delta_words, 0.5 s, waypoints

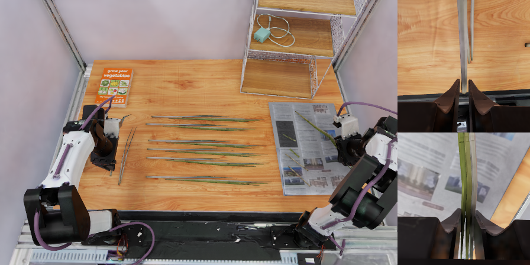R 485 896 415, -11 89 45, 93 -7 35, 13. L -312 869 378, 2 99 17, 100 -1 -10, 6. Camera 960, -2 86 50, 100 2 0

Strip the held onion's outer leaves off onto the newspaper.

R left 2 down 28 tipnear 2 ccw 2 tipleft 3 close 2 L left 8 down 48 near 6 tipnear 2 ccw 1 tipleft 2 close 2
